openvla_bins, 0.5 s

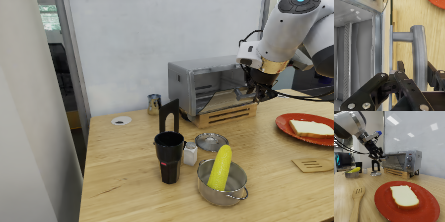R 299 -55 688, 12 47 88, 37 80 -48, 34. Camera 407, -3 -91 -41

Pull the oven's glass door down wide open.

136 173 129 162 122 142 97
